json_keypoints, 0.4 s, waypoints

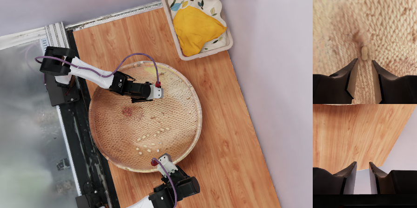R 389 -262 223, 39 26 -88, 84 29 46, 23. L 326 137 52, 54 -16 -83, -29 -96 -1, 26. Camera 282 -125 1493, 6 14 -99, 96 -28 2
{"right": {"points": [342.3, -292.7, 328.6, 371.0, -268.1, 212.7, 407.2, -255.6, 232.3]}, "left": {"points": [261.7, 155.6, 151.7, 319.7, 114.4, 52.3, 333.1, 158.7, 52.6]}}

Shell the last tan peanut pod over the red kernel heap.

{"right": {"points": [342.6, -292.2, 328.9, 370.9, -267.7, 212.8, 407.3, -255.3, 232.3]}, "left": {"points": [262.8, 155.4, 129.5, 321.0, 115.3, 29.7, 333.2, 160.2, 29.6]}}
